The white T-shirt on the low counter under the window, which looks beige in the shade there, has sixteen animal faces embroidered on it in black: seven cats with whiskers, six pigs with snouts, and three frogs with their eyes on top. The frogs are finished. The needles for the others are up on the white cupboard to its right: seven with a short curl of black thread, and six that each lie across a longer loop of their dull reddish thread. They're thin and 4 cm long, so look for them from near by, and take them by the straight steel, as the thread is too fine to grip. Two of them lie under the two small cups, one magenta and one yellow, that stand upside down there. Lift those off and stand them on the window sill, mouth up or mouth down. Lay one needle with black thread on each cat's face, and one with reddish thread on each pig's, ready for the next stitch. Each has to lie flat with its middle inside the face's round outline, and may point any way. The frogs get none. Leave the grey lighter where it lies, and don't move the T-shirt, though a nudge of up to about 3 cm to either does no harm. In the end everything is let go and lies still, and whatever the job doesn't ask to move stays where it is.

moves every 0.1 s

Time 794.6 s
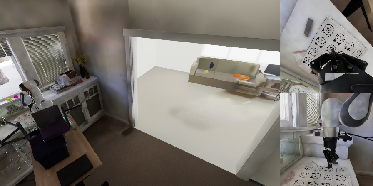C532 R068858668502600501514500401001e137707632

R490540496
R492529501
R492519505
R491513506
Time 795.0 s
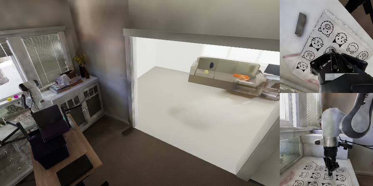C532 R068867666502600500513500401001e130710638

R491507505
R491504504
R492502504
R493501504
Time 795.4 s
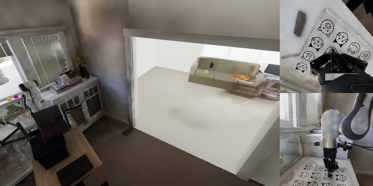C532 R067868666502600500513500401001e129711639

R493500504
R493500504
R495501504
R497501502
